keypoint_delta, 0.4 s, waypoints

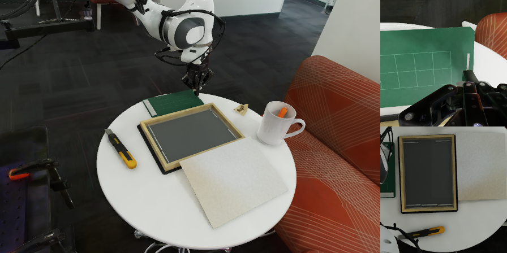R 72 519 771, 7 100 6, 90 -9 42, 1. Camera 551, 6 67 74, 100 -9 0

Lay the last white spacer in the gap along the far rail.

R503470416543495515533490512
